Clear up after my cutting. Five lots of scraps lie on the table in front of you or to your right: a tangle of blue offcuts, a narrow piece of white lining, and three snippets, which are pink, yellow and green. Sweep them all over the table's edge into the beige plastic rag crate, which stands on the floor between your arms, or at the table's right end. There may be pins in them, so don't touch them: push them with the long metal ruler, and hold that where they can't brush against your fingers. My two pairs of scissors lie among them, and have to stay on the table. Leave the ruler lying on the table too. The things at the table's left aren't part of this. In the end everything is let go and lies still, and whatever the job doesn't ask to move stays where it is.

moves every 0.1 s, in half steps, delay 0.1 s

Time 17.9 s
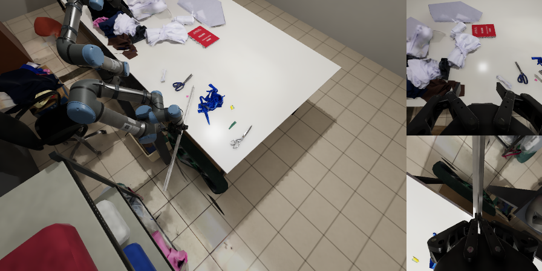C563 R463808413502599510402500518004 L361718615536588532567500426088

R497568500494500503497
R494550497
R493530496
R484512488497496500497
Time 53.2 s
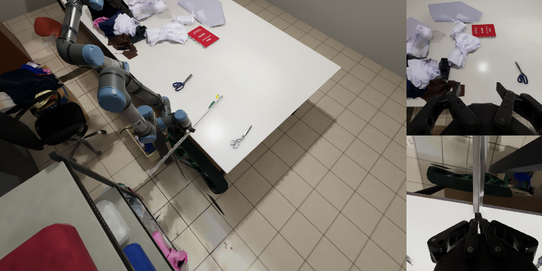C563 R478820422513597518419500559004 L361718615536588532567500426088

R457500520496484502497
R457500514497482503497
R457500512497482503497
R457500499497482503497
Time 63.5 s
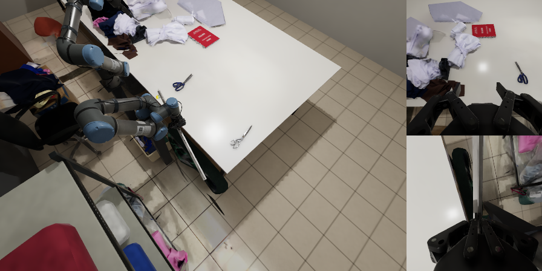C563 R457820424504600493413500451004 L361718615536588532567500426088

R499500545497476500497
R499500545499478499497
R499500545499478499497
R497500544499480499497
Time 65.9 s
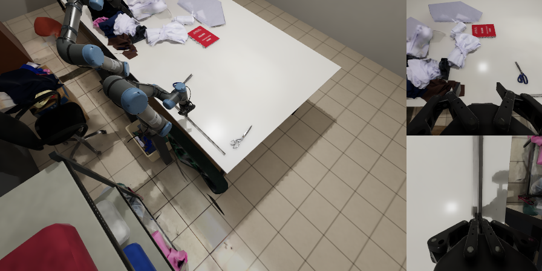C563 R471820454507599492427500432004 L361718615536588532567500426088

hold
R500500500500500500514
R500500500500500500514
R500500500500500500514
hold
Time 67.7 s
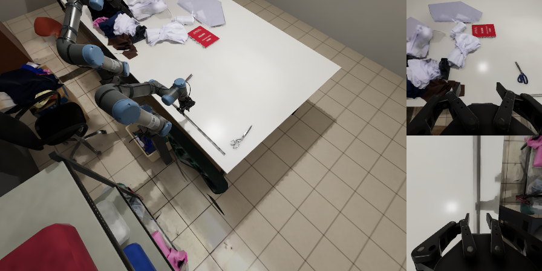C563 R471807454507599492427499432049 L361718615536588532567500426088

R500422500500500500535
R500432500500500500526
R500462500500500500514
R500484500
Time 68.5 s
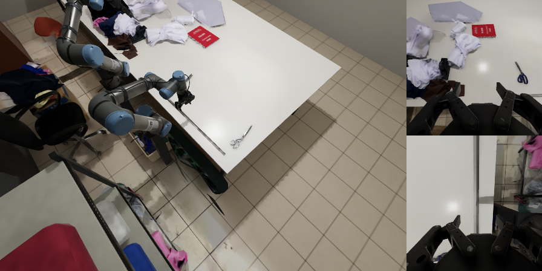C563 R471793454507599492427500432088 L361718615536588532567500426088

hold
hold
hold
hold
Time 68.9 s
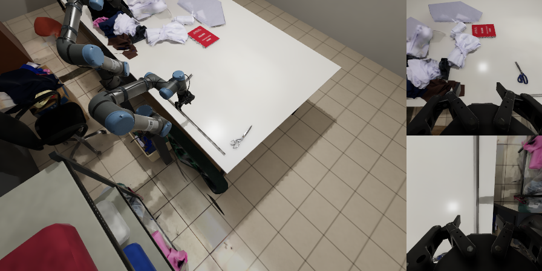C563 R471793454507599492427500432088 L361718615536588532567500426088

hold
hold
hold
hold
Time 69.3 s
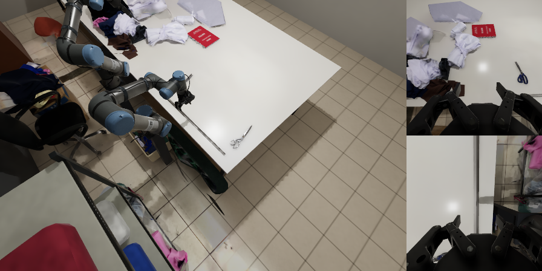C563 R471793454507599492427500432088 L361718615536588532567500426088

done
